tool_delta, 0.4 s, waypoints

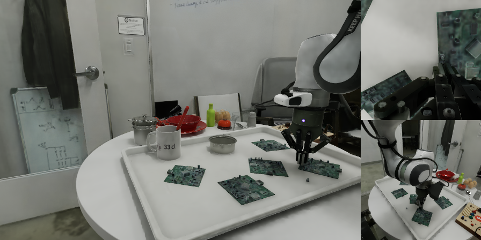R 355 278 576, 0 100 0, 72 0 -69, 2. Camera 305, 0 25 97, 100 2 0

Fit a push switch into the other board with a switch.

R500500502499500501498
